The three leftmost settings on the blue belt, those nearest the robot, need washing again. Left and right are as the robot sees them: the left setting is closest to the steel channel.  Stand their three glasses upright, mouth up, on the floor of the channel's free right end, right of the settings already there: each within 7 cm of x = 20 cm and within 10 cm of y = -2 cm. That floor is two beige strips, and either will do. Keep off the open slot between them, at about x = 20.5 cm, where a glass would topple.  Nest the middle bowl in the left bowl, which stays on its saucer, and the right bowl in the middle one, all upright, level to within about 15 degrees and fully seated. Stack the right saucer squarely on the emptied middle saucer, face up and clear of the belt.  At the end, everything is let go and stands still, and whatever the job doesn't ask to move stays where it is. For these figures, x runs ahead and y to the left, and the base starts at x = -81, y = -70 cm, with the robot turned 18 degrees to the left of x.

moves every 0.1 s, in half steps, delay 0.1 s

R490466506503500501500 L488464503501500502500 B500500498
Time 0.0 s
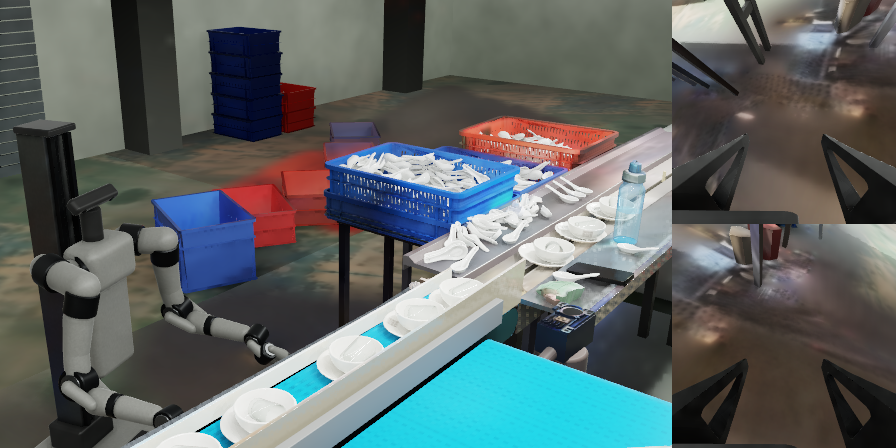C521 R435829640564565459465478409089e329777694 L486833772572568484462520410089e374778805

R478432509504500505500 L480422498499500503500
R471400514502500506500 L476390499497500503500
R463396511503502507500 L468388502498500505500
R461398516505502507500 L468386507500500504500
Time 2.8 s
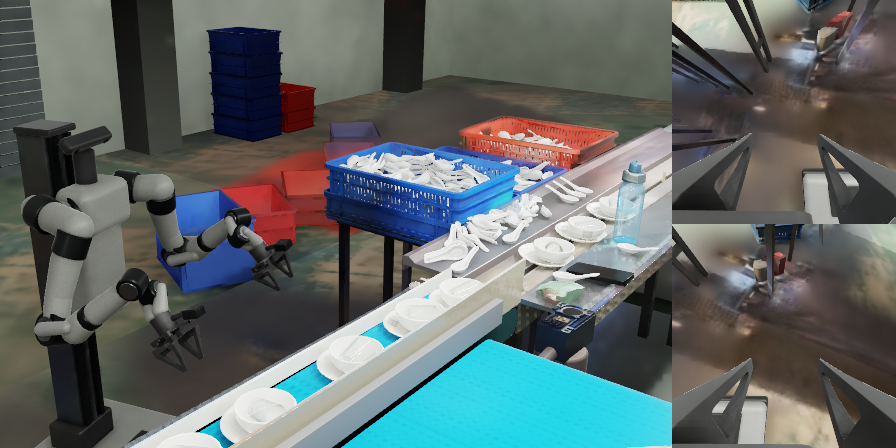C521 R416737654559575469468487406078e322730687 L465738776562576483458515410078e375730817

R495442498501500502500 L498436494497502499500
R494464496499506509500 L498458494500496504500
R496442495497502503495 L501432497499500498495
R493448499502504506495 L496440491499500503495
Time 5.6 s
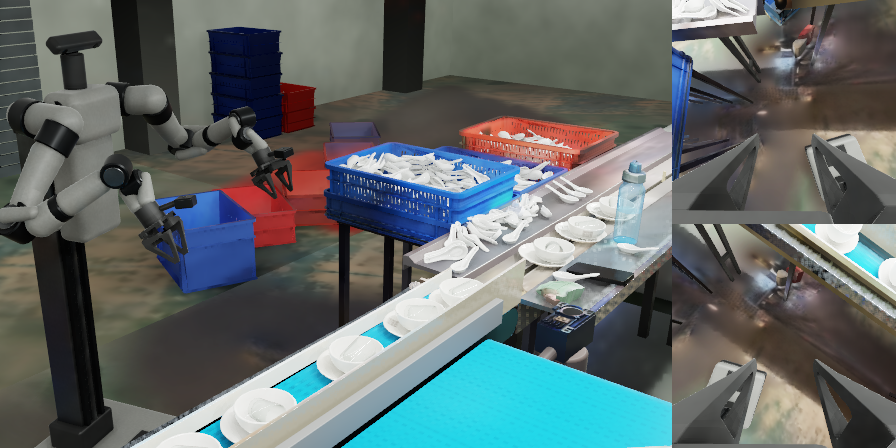C521 R413672658554583491497491400068e315649667 L465674783543585469431509428064e383642842

R485496495499464518495 L509490533508540514500e519348562
R485494491497466519500 L509490533511540511500e517358541
R487494490497466519500e494356455 L508492536511538511500
R489490489496468517500e503372471 L508492531511536511500
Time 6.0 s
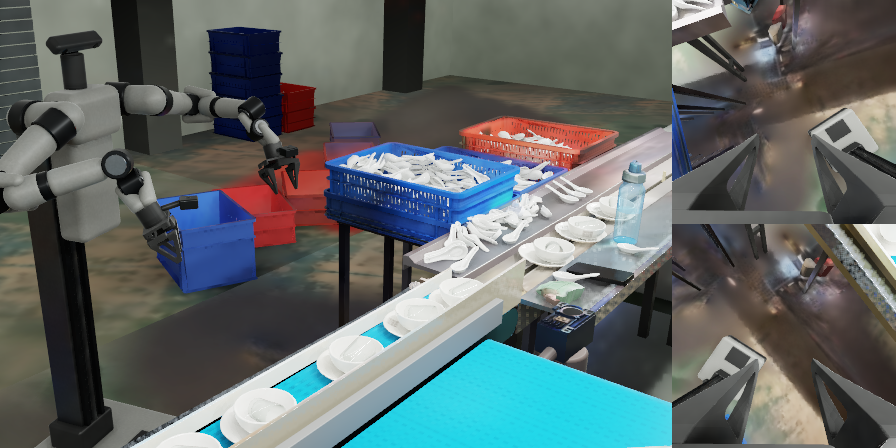C521 R411674662544590508525496403063e311627655 L466673789526590464414505450064e386618852

R491484482493472514500 L508492529510532509500
R498482484495480509500 L508484514504524505500
R497488493497484508500 L506486510504520505495
R498492494499486507500 L500494506502520506495
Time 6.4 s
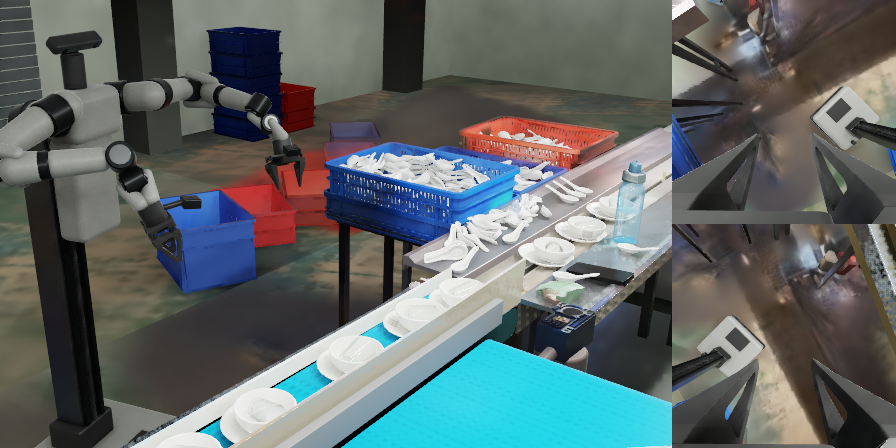C521 R409673661534593513542497409063e312613652 L468673795515593467406503466062e387608852

R497492493497486508500 L502494506502518506500
R497492493496486506500 L502492506502518506500
R500492494498490505500 L503492501502514504500
R497492493497482510500 L501492491498508501500
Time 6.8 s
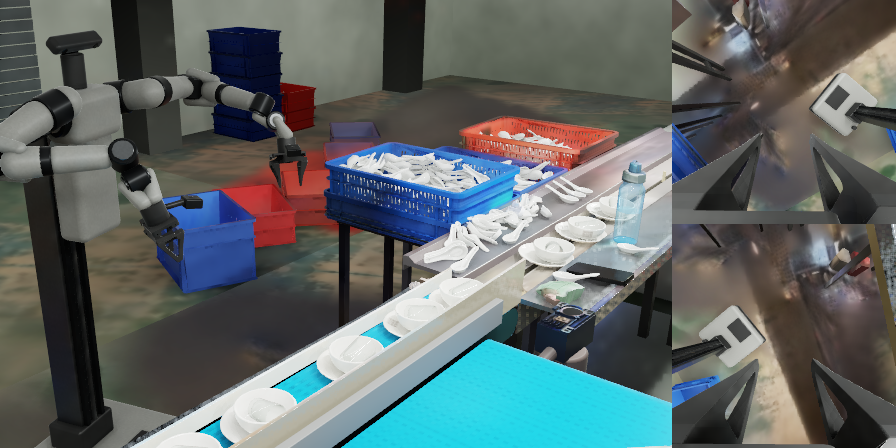C521 R408673662529594515550498414063e314609652 L468673798509595469403501475059e388607851

R492494497495472515500e512466504 L497494488
R498488496497480508500 L497496488
R508484493497494499500 L498496490
R507488491 L497496488
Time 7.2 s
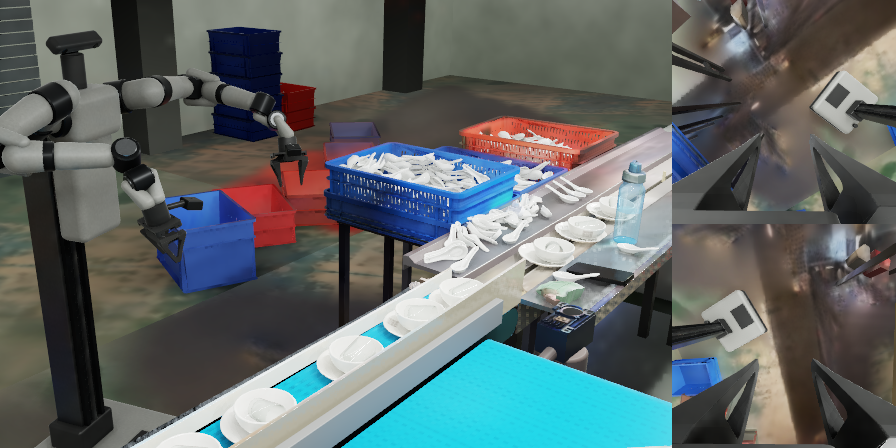C521 R407673662520597517562501421063e315605653 L469673798508595469403501476059e388607851

R501496493 L497496493
R499496492 L498498494
R500496494
R500496496
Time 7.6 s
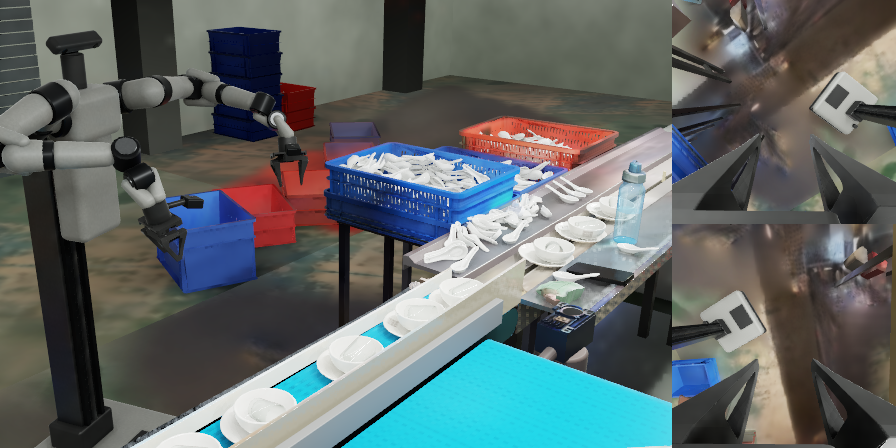C521 R407673662521596517562500421063e315605653 L469672797508594468403500477059e388607851

R501496497
R500496496
R501496497
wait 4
B505502499
B509504498
B514506497
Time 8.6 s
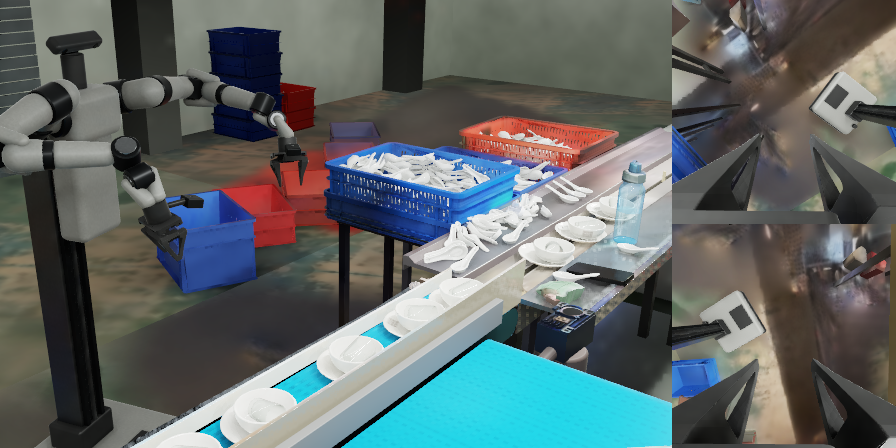C521 R407672661521596517562500421063e315605653 L469672797508594468403500477059e388608851

B517508497
B518509496
B518509496
B518509496
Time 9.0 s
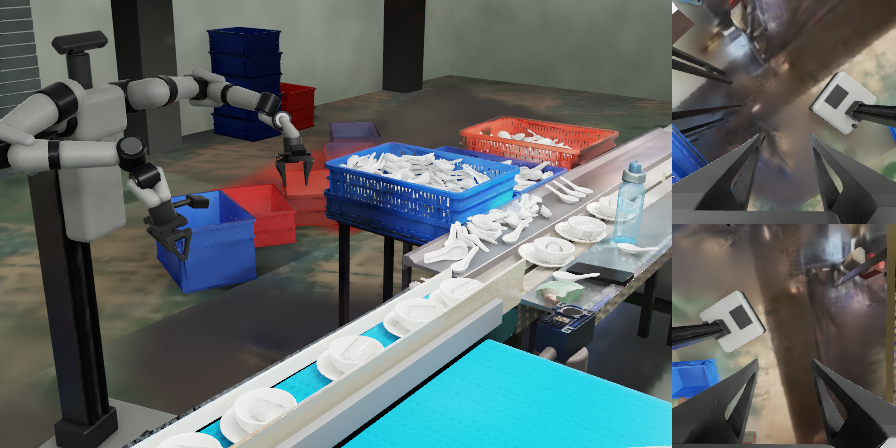C521 R411672661521596516561500421063e319605653 L473672796508594468402500478059e393608851

B518508497
B518508497
B518508497
B518508496
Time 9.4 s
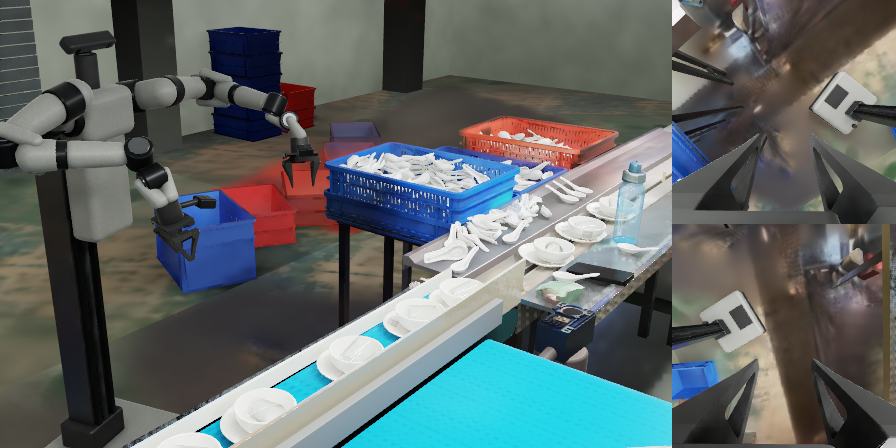C521 R415672660521596516561500420063e323605653 L478672795507594468402500478059e398608851

B518508496
B518509496
B518509497
B518509497
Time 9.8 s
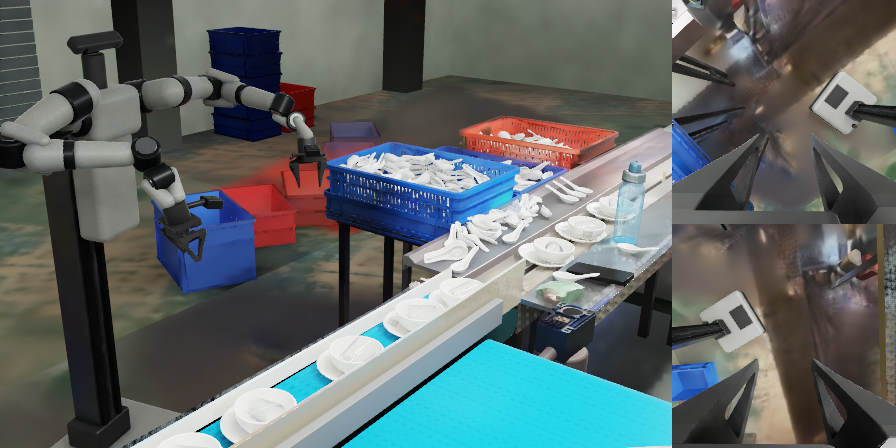C521 R420672660521596516560500420063e327605654 L484672794507594468402500479059e405608850

B518508497
B518508496
B518508496
B518508496
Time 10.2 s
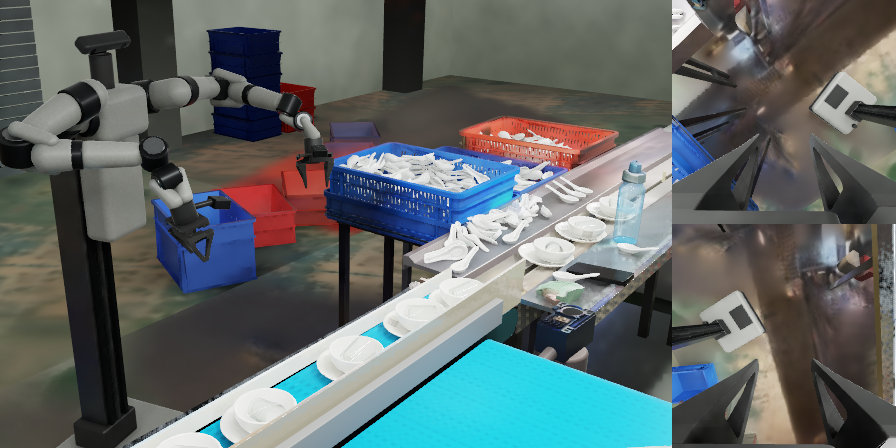C521 R424672659521596516559500419063e331605654 L489672793507594468402500480059e410608850

B518509497
B518509497
B518509497
B518508496
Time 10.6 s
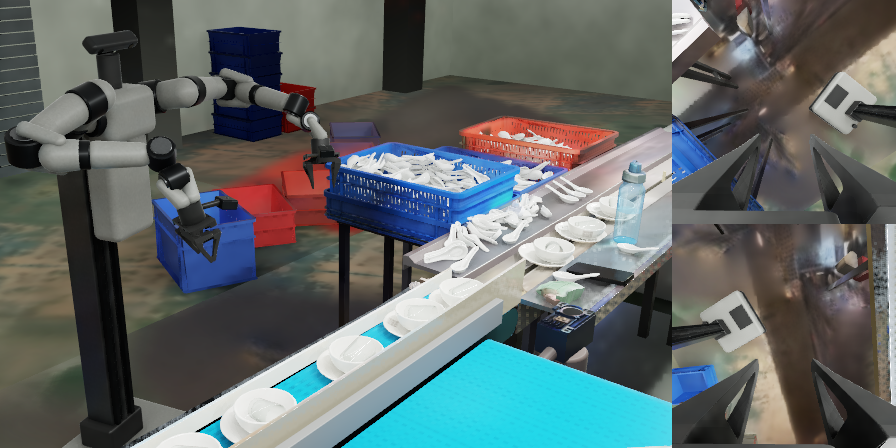C521 R428672659521596516559500419063e335605654 L494672793507594468402500481059e415608850

B518508496
B518508497
B518508496
B518509496
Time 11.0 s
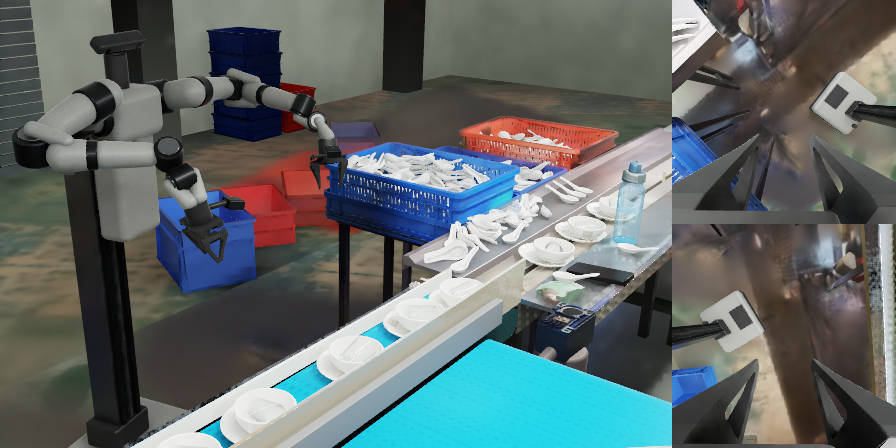C521 R432672658521596516558500419063e340605654 L499672791506594468402500481059e421608849

B518509497
B518509497
B518509497
B518508496
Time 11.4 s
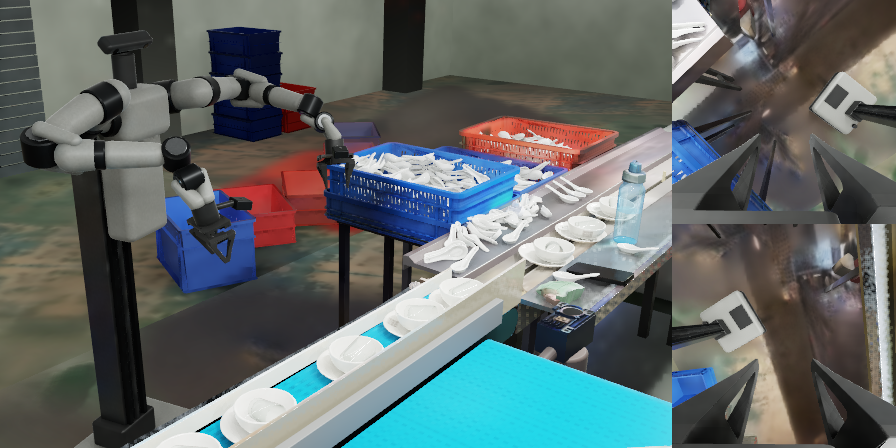C521 R436672658522596516558500418063e344605654 L505672791506594468402500482059e427608849

B518508496
B518508496
B518508496
B518509497
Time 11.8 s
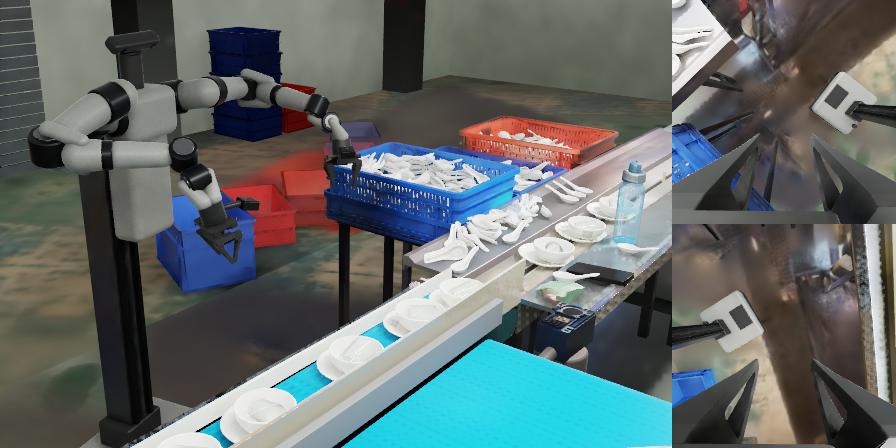C521 R440672657522596515557500418063e347605654 L509672789506594467401500483059e432608848

B518509497
B518509497
B519508496
B519508496
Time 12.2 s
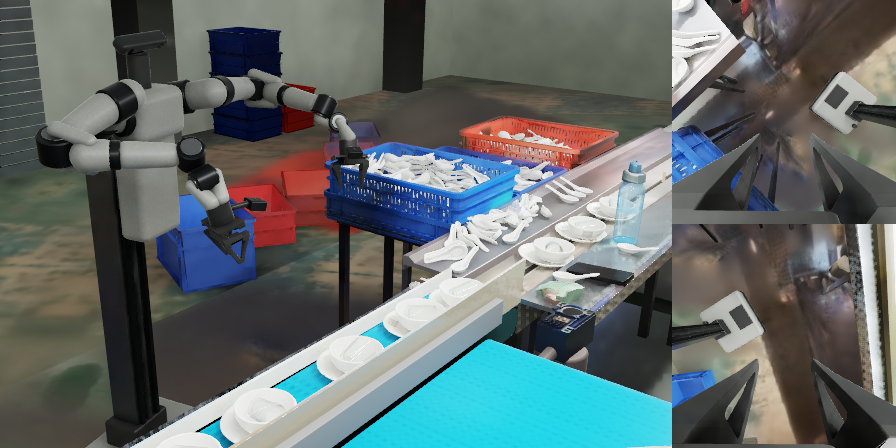C521 R445672657522596515556500417063e352605654 L515672788506594467401500483059e438608848

B518508496
B518509496
B518509497
B518509497
